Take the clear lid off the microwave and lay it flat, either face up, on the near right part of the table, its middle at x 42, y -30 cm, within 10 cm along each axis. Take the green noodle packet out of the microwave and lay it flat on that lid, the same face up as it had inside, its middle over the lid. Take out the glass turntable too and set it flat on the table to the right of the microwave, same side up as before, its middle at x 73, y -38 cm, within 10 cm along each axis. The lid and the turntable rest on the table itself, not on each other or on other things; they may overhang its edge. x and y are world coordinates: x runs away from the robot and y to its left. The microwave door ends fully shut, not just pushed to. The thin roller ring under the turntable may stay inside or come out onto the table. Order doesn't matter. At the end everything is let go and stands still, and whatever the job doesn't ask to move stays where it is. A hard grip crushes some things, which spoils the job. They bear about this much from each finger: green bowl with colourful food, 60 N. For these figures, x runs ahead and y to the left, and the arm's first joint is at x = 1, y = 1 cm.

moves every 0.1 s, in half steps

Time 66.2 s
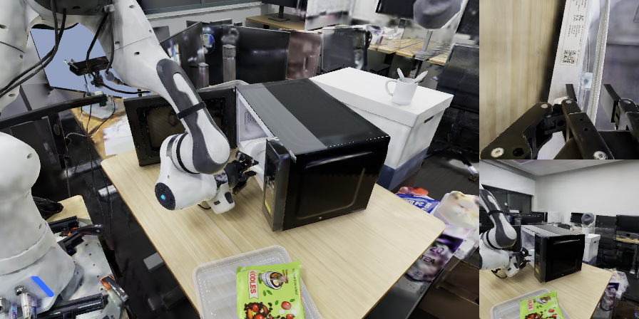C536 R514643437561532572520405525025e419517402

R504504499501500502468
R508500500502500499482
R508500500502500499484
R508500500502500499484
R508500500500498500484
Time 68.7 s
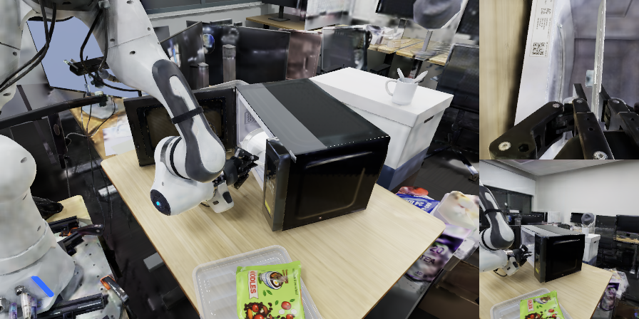C536 R514634435564520574513402515016e421513395

R491512511
R495512510
R500510508
R503510503
R506510500
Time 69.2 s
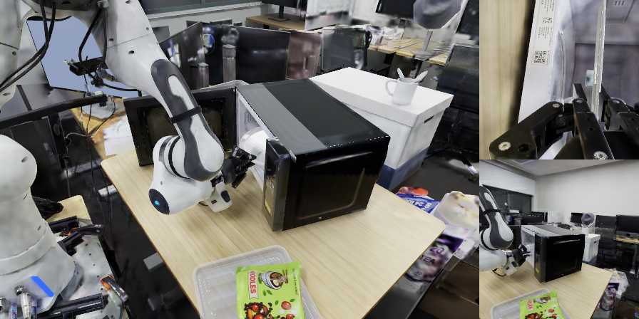C536 R512634436563520575513402516016e421513395

R506510498
R506510498
R506508498
R506506500
R507504502
R509500502
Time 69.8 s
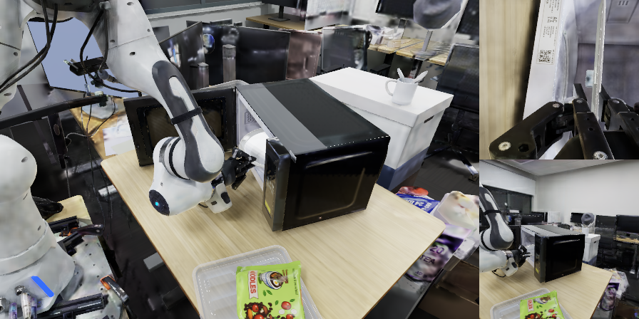C536 R513636436563521575513402517016e421513396

R507498502
R504498501
hold
hold
hold
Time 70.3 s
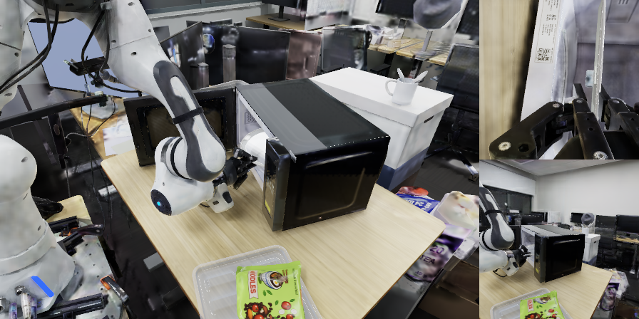C536 R513635436563521575513402517016e421514396

hold
R486498494500496500490
R473496485500492500490
R448490472498486501490
R425484458498482501490e501462448
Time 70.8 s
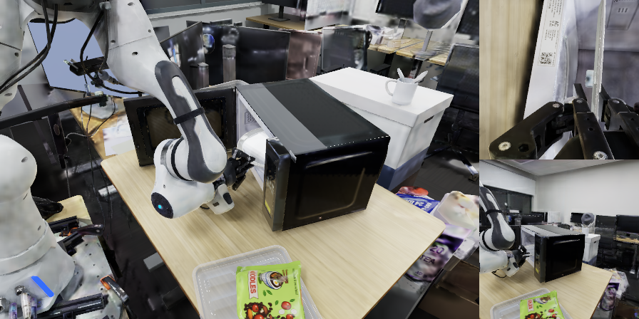C536 R510636435558522578513403519016e422513395

R409478448501478502490e498454432
R400466446502478499490
R400452445503480497490
R402444444503480495490
R402442444505482494490
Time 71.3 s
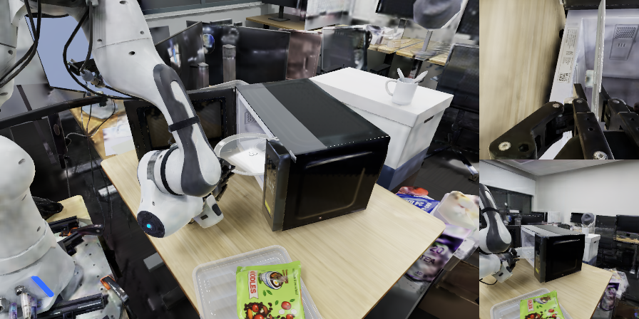C536 R494637426542527587513404524016e423509389

R404440443505482494490
R407442442507482494490
R414442438507484494490
R421442432507486494490
R429444430506488492490
